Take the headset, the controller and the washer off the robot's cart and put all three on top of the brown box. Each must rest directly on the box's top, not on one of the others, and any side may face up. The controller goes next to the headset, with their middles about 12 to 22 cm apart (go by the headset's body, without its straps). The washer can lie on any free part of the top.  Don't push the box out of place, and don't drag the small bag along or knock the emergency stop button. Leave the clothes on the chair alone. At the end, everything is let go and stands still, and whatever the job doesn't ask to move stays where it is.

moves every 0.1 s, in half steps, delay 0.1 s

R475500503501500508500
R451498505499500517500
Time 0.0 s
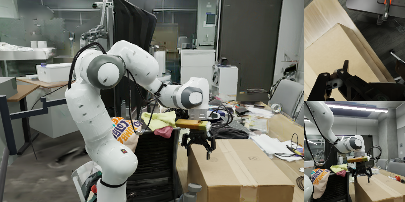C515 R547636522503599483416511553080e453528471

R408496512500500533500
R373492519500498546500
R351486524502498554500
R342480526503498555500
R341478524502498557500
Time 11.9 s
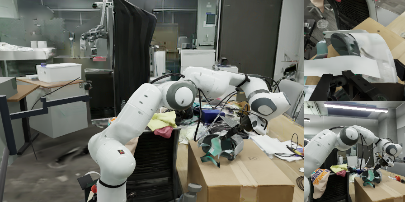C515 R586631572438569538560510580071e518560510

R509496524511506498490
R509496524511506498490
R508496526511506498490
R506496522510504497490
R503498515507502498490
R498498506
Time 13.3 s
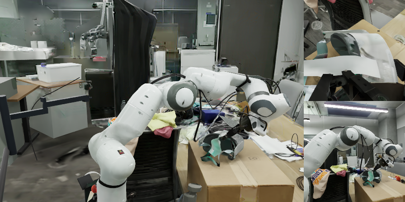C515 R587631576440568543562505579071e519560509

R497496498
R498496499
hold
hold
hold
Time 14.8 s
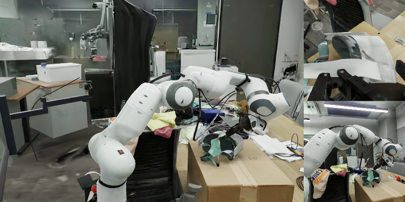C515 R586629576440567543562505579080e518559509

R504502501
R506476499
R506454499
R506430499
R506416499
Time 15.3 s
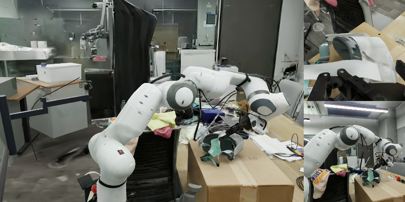C515 R586628576439567542561506579080e518559509

R498392496501500496468
R489374494501498496468
R446386479501488488472
R405406466500478480481
R368438452499470474491
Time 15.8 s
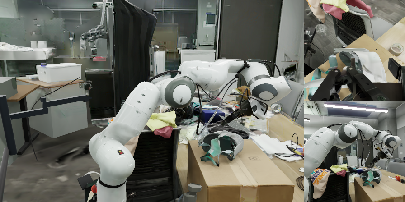C515 R584610575439568541559504580053e514555506

R340460443500464470500
R326478441503462467500
R322490437504460465500
R317502436504460465500
R316510438507458465500
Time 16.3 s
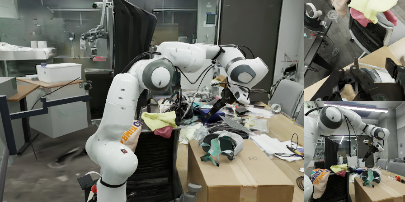C515 R563601569443577528543499590049e495539501

R315520442507458465500
R317526446507458465500
R319532450507460465500
R322536453507460465500
R327542456506460462500
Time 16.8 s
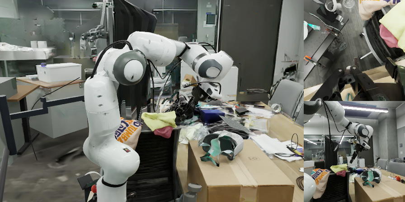C515 R529601562451586514517494598049e468528482

R333544458506460462500
R338546459508460460500
R343546458508460460500
R348546459508460460500
R350546459508460460500
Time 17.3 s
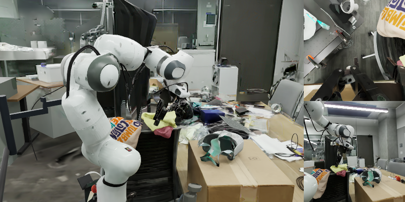C515 R497606557464593504492492599049e447531462

R353546461508460460500
R357546464509460459500
R360554469509460459500
R362560473510460460500
R369574478509464464500
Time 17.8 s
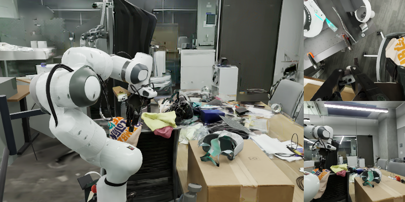C515 R467613552483598497465497594049e435540444

R373584481510466467500
R385598486510476477500
R393610489511486486500
R408622492509492492500
R416632494508496496500
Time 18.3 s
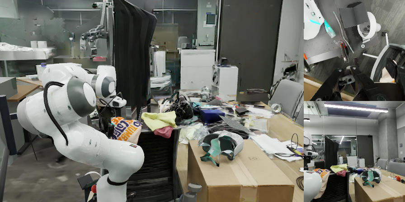C515 R443626549497600496450502587049e433549432

R431632498507498498500
R437632500
R455606503
R466582505e500468543
R482550507e496478532
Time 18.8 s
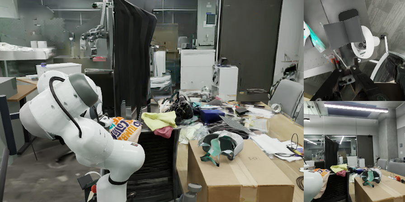C515 R428650547499600499450500586049e435547433

R491528508
R502514511
R506508512
R507508510
R507508510
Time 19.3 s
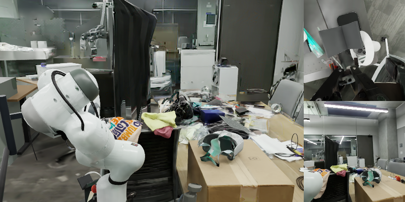C515 R425654546498600498449501586049e435545436

R507508508
R506506505
R505504504
hold
hold
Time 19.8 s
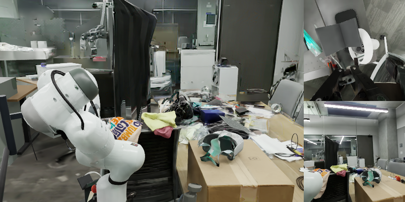C515 R426654548499600500450500586049e434545436

hold
hold
hold
hold
R500516500501498498500
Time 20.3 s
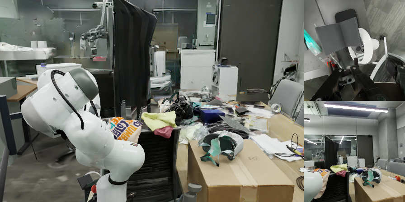C515 R426655548499600500449499586049e434545437

R500534503
R502550504500496497500
R503560502
R500558503
R497556500
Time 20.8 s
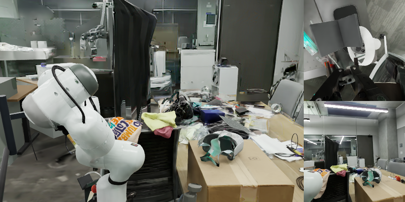C515 R427661548501600501447499585049e434542441

R494550501e494474558
R493546500e493478552
R496530499
R497516500
R497506500500498500460
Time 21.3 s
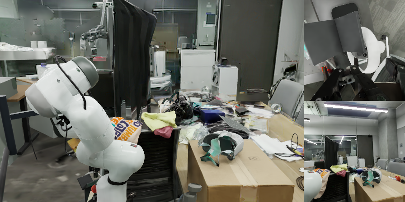C515 R427669548500600500447500585049e432538450

R496502502502498501460
R496500502502498501460
R497500500500500500464
R498500499500500500473
R498500499500500500478
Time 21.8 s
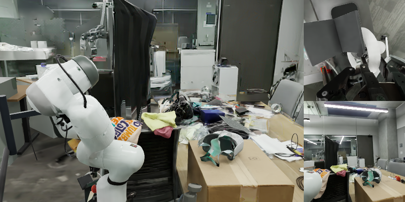C515 R427670549500600500447500585022e432538451

R498500499500500500478
R498500499500500500478
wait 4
R497492508
R495482516
R497470528
R497458538
R503438552
R509422564
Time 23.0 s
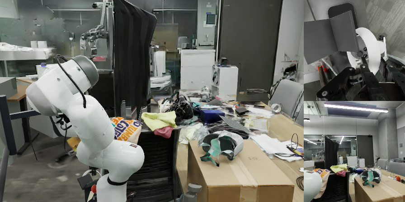C515 R425667551499600502446498584022e432538452

R512412570
R512410570
R514432548
R512454527
R513472510
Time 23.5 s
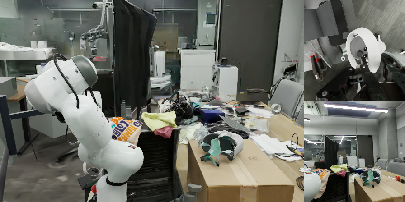C515 R425656562498600502446497584022e430537454

R513482500496500495490
R513484500496500495490
R513484500
R512484501
R510486503
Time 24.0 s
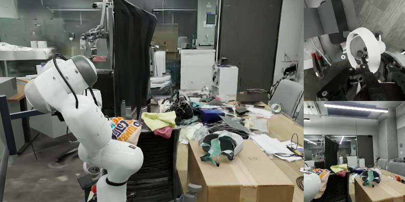C515 R426655563500600501445499584022e430537455

R506490502
R502496501
hold
hold
hold
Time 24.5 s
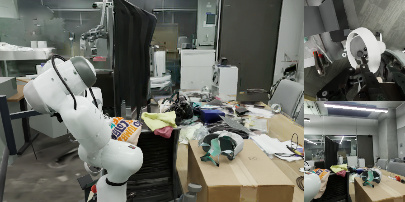C515 R427653563500600501446500584022e429538454

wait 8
R509482492502506504490
R521462486504512505490
R542424472509522512490
R559392459513530515490
R572372449517536518490
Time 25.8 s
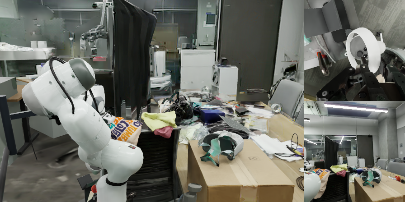C515 R430648562498600500452499588022e429540449

R576362443521538519490
R590368441521540519490
R599378442521540519490
R617398448521542519490
R631414457520542520490
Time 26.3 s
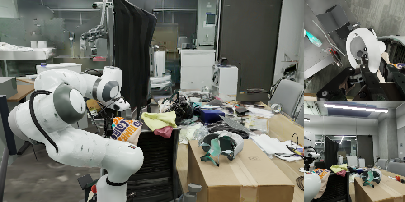C515 R445624554488599511476486596022e425554430

R643432468519542522490
R648446474517540521490e448500538
R651456480516538522490e461474558
R653458484516534522490
R654454486516534522490
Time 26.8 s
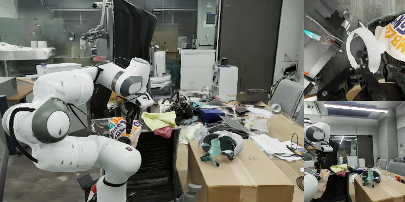C515 R472612548482595526507474596022e418559431

R657452492515532524490
R662452495515532524490
R667454499514532521490
R673456501514534521490
R676458501514534521490
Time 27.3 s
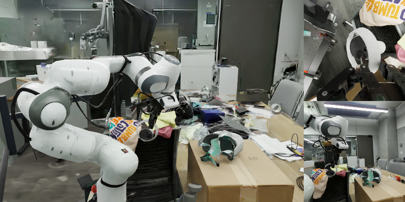C515 R496604544479590539531468590022e418550442

R677462499514534521490
R680466499514534521490
R681474500517536521490
R680478501519538522490
R681488500519538522490
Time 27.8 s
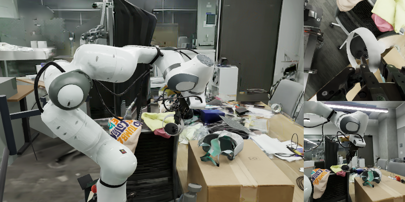C515 R529597540480583551557467576022e434536454

R682494498519540522490
R684504497519540522490
R684510492517540521490
R686520491517540521490
R685526488517540521490
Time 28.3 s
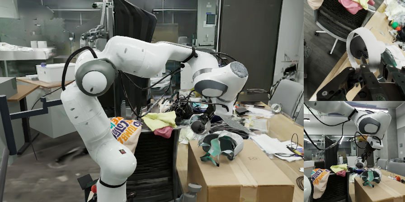C515 R558597537484575564577470556022e454529465

R685530488515540519490
R685534485517540518490
R685536485517540518490
R682538483515538519490
R665552485514534518490
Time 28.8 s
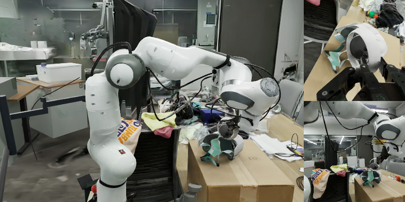C515 R588603533493568573592475531022e476529478

R650562488512530517490
R619578495509520512490
R594588499507512508490
R572590502505504504490
R558588504
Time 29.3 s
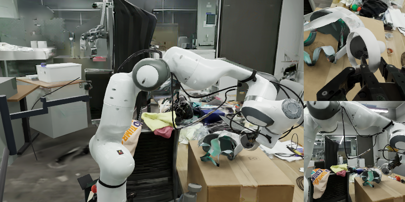C515 R610617531499565576597483515022e496536488

R545570504505500496490
R535552504506500495490
R525536504506500495490
R520526503506500495490
R518522503506500495490
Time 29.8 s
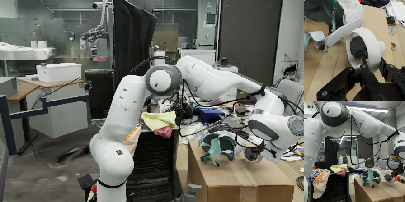C515 R614631531498565576598485516022e505542492

R518522503508502493490
R516516502508502493490
R516508502506502495490
R514502501505502494490
R514498501505502494490
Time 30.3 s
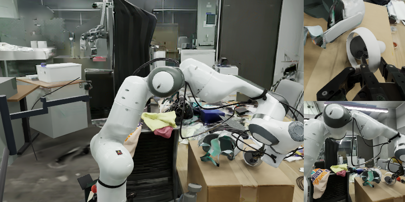C515 R615634531497565576598485516022e507544492

R514498501505502494490
R514498501505502494490
R513498503504502495490
R510500500
R507500500
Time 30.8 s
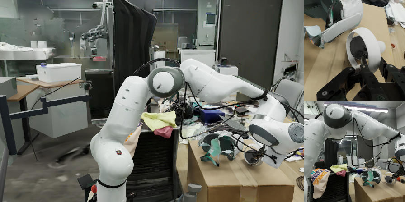C515 R616634531499563578597483516022e507544492

R504500501
hold
hold
hold
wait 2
R498500499500500500526
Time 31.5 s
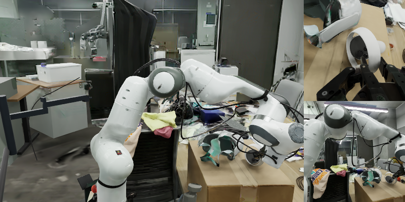C515 R617634531500563578597482515022e507544492

R500500500500500500526
R498500499500500500526
R498502499500500500518
R496504499500500500509
R496504499
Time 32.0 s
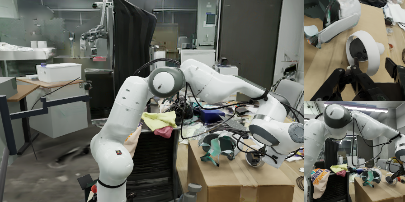C515 R617634531500563578597481515048e507544492

R496504499
R496504499
R496504499
R496504499
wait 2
R500482487
R500462477
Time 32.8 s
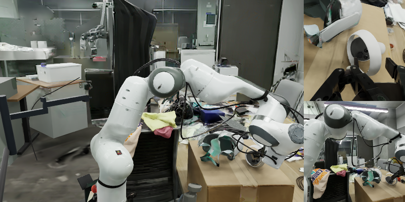C515 R616634531500563578597482515049e507544492

R500442457
R498424440
R473420419496488499480
R452422405492478497480
R417444411487464490484
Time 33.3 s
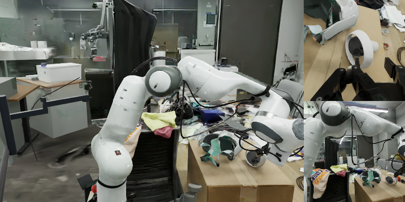C515 R617626523501563578596479516040e505542489

R391462425485456483493
R372482440482448481500
R361492452483446479500
R358496459483444479500
R359496463484444478500
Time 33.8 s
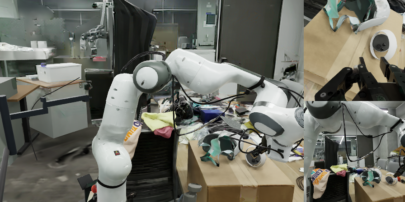C515 R601622509489571570585471543029e496536483

R362496470483444477500
R364496474483444477500
R368500482482446474500
R371504487482446474500
R371510497482446471500
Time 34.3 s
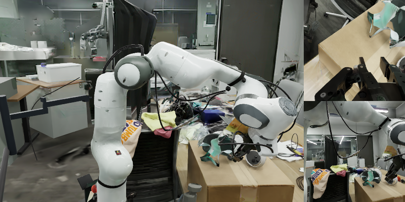C515 R579623504477580556560466573029e481531478

R372512503482446471500
R370516512482446471500
R369516516483446469500
R369520523483446469500
R370522529483448469500
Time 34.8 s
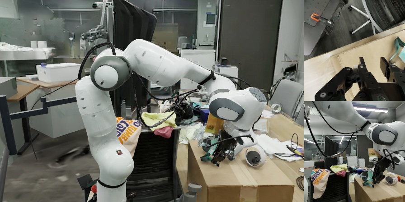C515 R557626506474589538526468591029e462528470

R371524535483448469500
R375526538484448468500
R380528539483446467500
R384528540483446467500
R387530540483446467500
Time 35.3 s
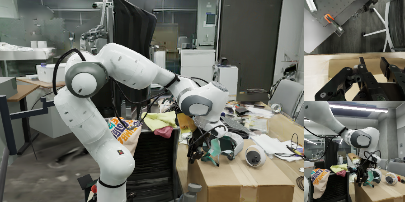C515 R534631515478595521489477597029e443531462

R390532539484446468500
R394534537485446466500
R398536538485446466500
R396542541486450469500
R392546543489454472500
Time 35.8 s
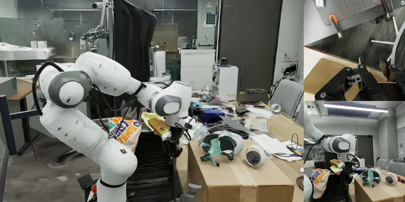C515 R513638525490599505453491588029e429538453

R386554547493466480500
R382560553500478487500
R378566558503486492500
R377572559505490496500
R381578557502492497500e271630622
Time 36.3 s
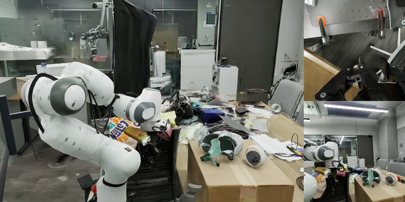C515 R490649535497600500435498576029e424545445

R384590557504490495500e286634606
R378606555502488497500e335610581
R365618558501486496500e395574556
R366620557500488497500e444536543
R375610555498488499500
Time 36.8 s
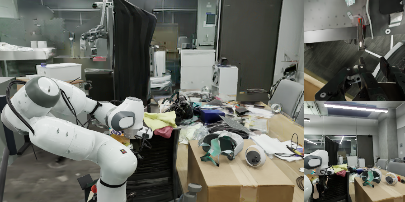C515 R471663545498600502432497574029e403555457

R391594558500492500500
R396586561
R409580554498500509500
R422578546499502512500
R439572534499504512500
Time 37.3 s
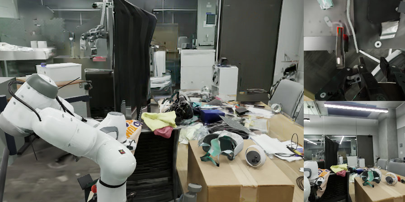C515 R456681552503600502428501570029e399557465

R451568528500502513500
R459558521502500511500
R465550519501498508500
R468530519501498508500
R470516520502498507500
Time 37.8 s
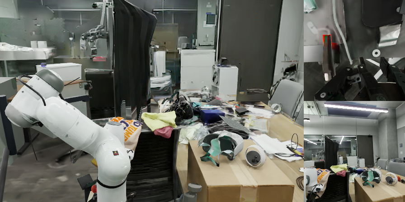C515 R453693553501600501430500572029e398555479

R470504520502496507500
R470500520502496507500
R471498518502496507500
R473498519502498507500
R476498515502498507500
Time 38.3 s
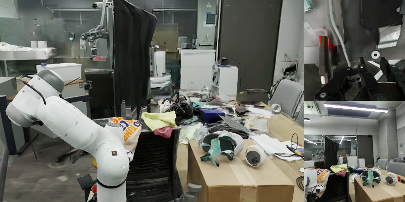C515 R452694554500600501430500571029e398555481

R484500511
R492500504
hold
hold
hold
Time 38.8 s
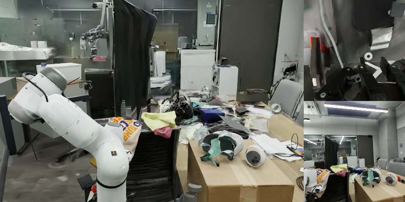C515 R449694555497600502429497571029e399553482

hold
hold
R503506500
R502512501
R504512501
R505514504
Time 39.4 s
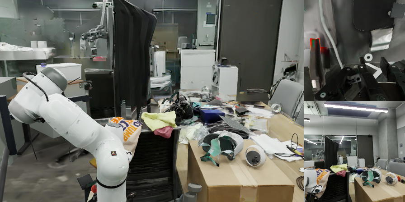C515 R449695555497600502429496571029e399553483

R507514508
R507514508
R507516508
R507514508
R508514506
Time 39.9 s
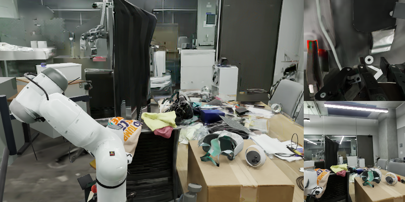C515 R448698555496600502430496571029e399554486

R510512507
R511512506
R511510506
R511510506
R511510506
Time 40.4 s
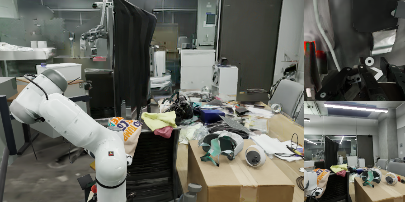C515 R448699555496600502430496571029e398555487

R509508504
R509508504
R509508504
R509508504
R511508506
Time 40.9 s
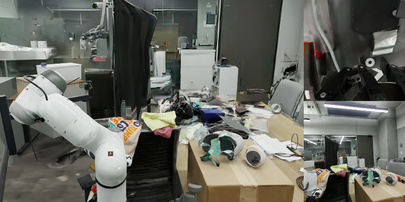C515 R448700555496600502430496571029e397556488

R511508506
R511508506
R509510504
R509510504
R509510504
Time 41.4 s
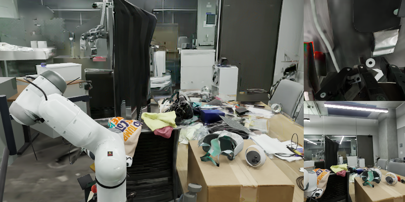C515 R448701555496600502430496571029e397557489

R509508504
R500500500500500500500
hold
R500498500
R498496499
R500494497
R500492497
R500492497
R501492498500500497484
R503492500501500496484
R503484500501500496487
